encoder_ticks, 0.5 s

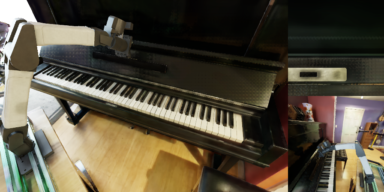R joints 2 124 104 -16 -17 -13, 586 64 156, 77 32 -56, 39 -92 2, 0. Camera 168 -516 548, 47 54 -70, 73 -69 -4
2075,3458,3233,1869,1858,1905,0

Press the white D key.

2045,3312,3000,1870,1837,1871,0
